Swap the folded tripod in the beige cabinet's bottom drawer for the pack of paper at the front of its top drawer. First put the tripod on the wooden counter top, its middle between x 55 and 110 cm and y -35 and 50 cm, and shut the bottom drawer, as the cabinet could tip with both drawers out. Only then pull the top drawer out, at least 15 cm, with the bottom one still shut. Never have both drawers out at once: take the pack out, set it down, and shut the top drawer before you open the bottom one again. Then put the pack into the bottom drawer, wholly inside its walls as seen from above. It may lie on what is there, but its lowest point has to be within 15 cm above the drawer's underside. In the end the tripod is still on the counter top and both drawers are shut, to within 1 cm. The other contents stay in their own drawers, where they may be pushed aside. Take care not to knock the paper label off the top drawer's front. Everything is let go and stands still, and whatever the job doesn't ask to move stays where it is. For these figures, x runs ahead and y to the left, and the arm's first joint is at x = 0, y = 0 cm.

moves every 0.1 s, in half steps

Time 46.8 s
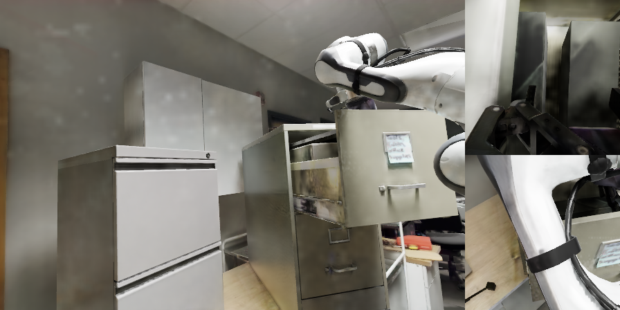C495 R616487425533594512522505403079e610502337

R514496488
R509498494
hold
hold
hold
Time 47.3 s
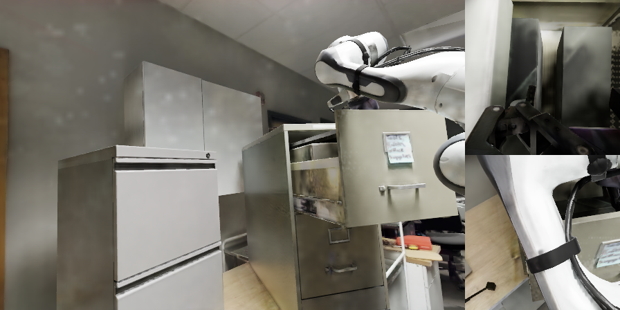C495 R618487423535593511521503402079e609502337

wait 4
R501506496495502503500
R502514489489504505500
R501528479477506508500
R498540476468510512500
R497544478466510514500
